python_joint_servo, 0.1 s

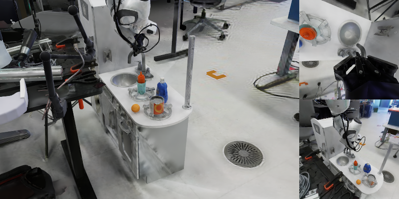R joints -7 65 19 -91 5 157 -19, 650 167 150, 2 34 -94, -26 91 33, 0. Camera 125 -1155 791, 35 76 -55, 91 -42 0
arm.servo_j([-0.129, 1.127, 0.326, -1.594, 0.096, 2.733, -0.334])
arm.gripper.move(0.000)

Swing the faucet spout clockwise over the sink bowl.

arm.servo_j([-0.211, 0.910, 0.360, -1.795, 0.112, 2.692, -0.333])
arm.gripper.move(0.040)
